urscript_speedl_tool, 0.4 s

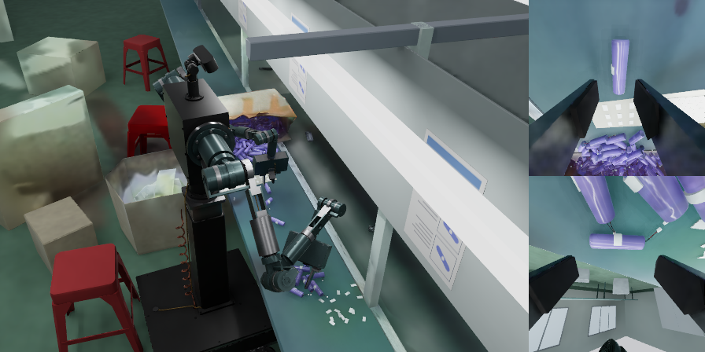R 111 1213 1132, -33 78 -53, 85 0 -53, 80. L 18 1218 1743, -7 97 21, -96 -1 -28, 36. Camera 1269, 0 56 83, 100 0 0

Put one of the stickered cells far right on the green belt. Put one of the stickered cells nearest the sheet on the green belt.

speedl(in_tool([0.025, 0.003, 0.059, 0.09, 0.00, 0.09]), a=5) # right
rq_move(0) # right
speedl(in_tool([0.010, 0.006, 0.047, 0.01, -0.04, 0.02]), a=5) # left
rq_move(142) # left
